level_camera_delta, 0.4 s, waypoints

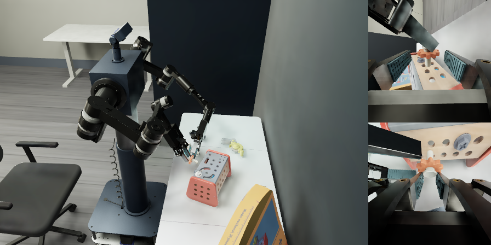R 17 1066 1210, 48 86 -15, -42 8 -90, 26. L 51 1058 1228, -33 40 -85, 2 91 42, 67. Camera 1198, 0 56 83, 100 0 0

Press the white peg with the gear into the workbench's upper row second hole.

R500500500500500500486 L514489524500499500501
